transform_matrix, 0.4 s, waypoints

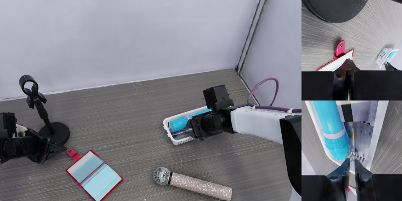R 423 -226 58, 54 8 -84, -83 -12 -54, 7. L 438 194 53, 50 -48 -72, 52 -49 70, 0. Camera -41 5 741, 67 -14 -73, -20 -98 1
right matrix: 0.149 -0.830 0.537 0.423 -0.989 -0.123 0.085 -0.226 -0.004 -0.544 -0.839 0.058; gripper: 0.007
left matrix: 0.690 0.524 0.500 0.438 0.724 -0.491 -0.484 0.194 -0.008 0.696 -0.718 0.053; gripper: 0.000

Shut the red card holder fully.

right matrix: 0.266 -0.774 0.575 0.397 -0.964 -0.227 0.140 -0.193 0.022 -0.591 -0.806 0.100; gripper: 0.019
